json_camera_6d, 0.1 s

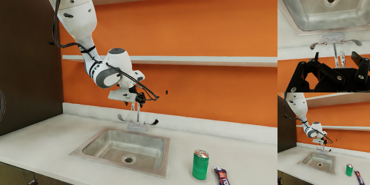R -25 76 778, 18 71 68, -93 -10 35, 87. Camera 538, 3 -99 -16
{"arm": {"position": [-0.025, 0.076, 0.778], "rotation": [-0.318, 0.693, -0.646, -0.930, -0.097, 0.354], "gripper": 0.087}}

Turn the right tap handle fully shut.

{"done": true}
